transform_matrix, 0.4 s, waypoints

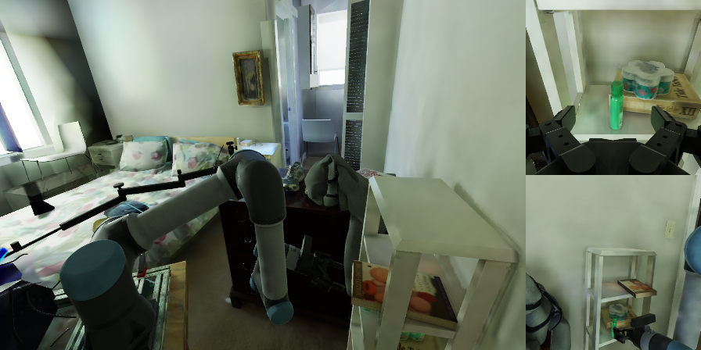R 636 33 -74, 81 -48 -34, -51 -86 0, 85. Camera 272 -501 562, 22 90 -37, 96 -27 -9
matrix: 0.290 -0.515 0.807 0.636 -0.179 -0.857 -0.483 0.033 0.940 -0.004 -0.341 -0.074; gripper: 0.085

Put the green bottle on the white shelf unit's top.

matrix: 0.292 -0.507 0.811 0.703 -0.176 -0.862 -0.475 -0.014 0.940 -0.004 -0.341 -0.122; gripper: 0.053
